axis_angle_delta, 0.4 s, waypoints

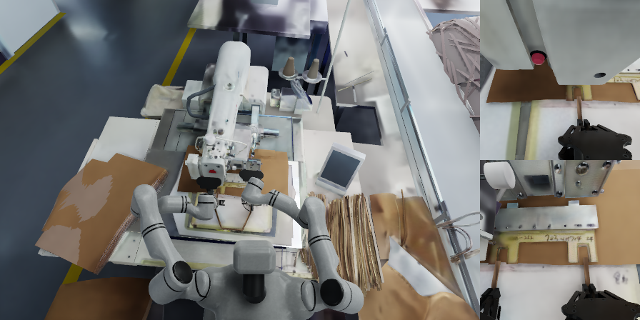R 419 18 20, 26 0 -96, 0 -100 0, 7. L 416 182 24, 46 0 -89, 1 -100 0, 7. Camera -147 42 1201, 57 3 -82, 8 -100 1

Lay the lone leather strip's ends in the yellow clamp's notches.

right position: 1.0 0.1 -0.7; rotation: -0.41 0.16 0.90 0.2; gripper: 0.0
left position: 1.1 0.1 -0.7; rotation: 0.47 0.88 0.03 0.1; gripper: 0.0
